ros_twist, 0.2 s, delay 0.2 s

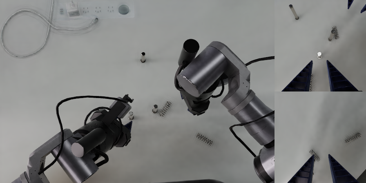R 399 -144 84, 2 -3 -100, -94 -35 -1, 37. L 369 40 69, 47 -47 -74, -71 -71 0, 36. Camera 131 22 1125, 29 -2 -96, -7 -100 0

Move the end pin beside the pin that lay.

right_twist: {linear: {x: 0.000, y: 0.000, z: 0.000}, angular: {x: 0.00, y: 0.00, z: 0.00}}
right_gripper: {position: 0.037}
left_twist: {linear: {x: 0.027, y: -0.026, z: -0.045}, angular: {x: 0.00, y: 0.00, z: 0.00}}
left_gripper: {position: 0.033}
